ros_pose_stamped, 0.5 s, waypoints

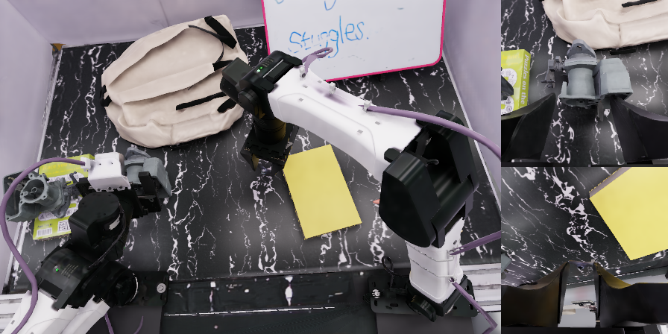R 250 2 101, -1 0 -100, -34 -94 1, 37. L 209 294 90, 89 15 -43, 13 -99 -8, 82. Camera 9 -19 717, 36 8 -93, 2 -100 -8
right_pose: {position: {x: 0.2505, y: 0.0021, z: 0.1011}, orientation: {x: 0.985, y: -0.172, z: -0.006, w: 0.003}}
right_gripper: {position: 0.0371}
left_pose: {position: {x: 0.2094, y: 0.2944, z: 0.0901}, orientation: {x: -0.846, y: -0.036, z: -0.528, w: 0.067}}
left_gripper: {position: 0.0817}

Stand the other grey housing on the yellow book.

right_gripper: {position: 0.0000}
left_pose: {position: {x: 0.2255, y: 0.2939, z: 0.0801}, orientation: {x: -0.829, y: -0.020, z: -0.556, w: 0.058}}
left_gripper: {position: 0.0814}
